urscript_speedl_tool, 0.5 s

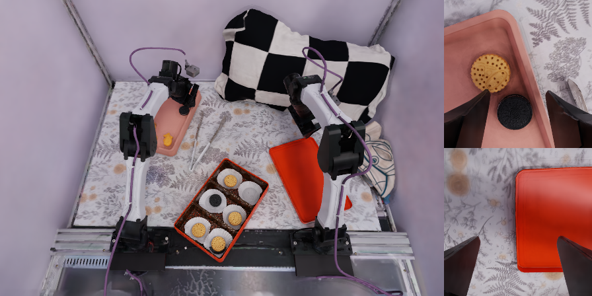R 295 848 589, 48 87 13, 29 -1 -96, 89. L -164 904 772, 40 76 51, 80 -3 -59, 61. Camera 971, -2 86 50, 100 2 0

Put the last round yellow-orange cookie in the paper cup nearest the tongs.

speedl(in_tool([0.000, 0.000, 0.000, 0.00, 0.00, 0.00]), a=5) # right
rq_move(0) # right
speedl(in_tool([-0.002, -0.021, 0.024, 0.06, 0.01, -0.08]), a=5) # left
rq_move(79) # left
